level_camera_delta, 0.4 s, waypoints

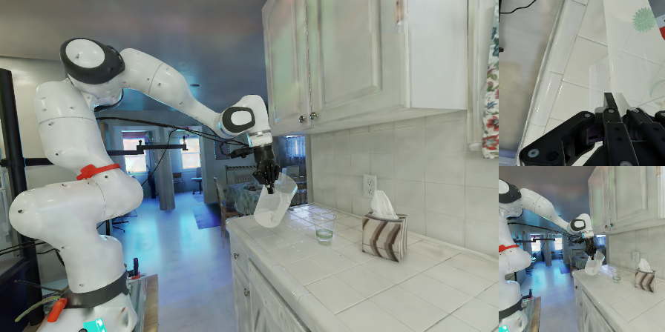R 71 148 729, 15 99 -1, 73 -11 67, 6. Camera 388, 0 7 100, 100 7 0

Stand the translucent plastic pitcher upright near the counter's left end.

R491496644479451467494
